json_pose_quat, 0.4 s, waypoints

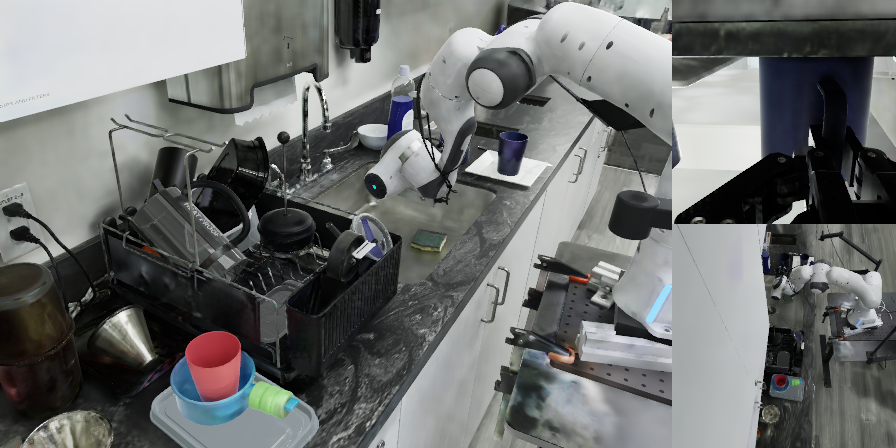R 542 -524 206, -19 -98 -3, 98 -19 3, 9. Camera 159 918 776, 39 -78 -49, -89 -45 1
{"arm": {"position": [0.542, -0.524, 0.206], "rotation": [0.451, 0.561, 0.449, -0.531], "gripper": 0.009}}

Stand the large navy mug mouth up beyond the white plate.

{"arm": {"position": [0.555, -0.524, 0.203], "rotation": [0.466, 0.542, 0.457, -0.529], "gripper": 0.040}}
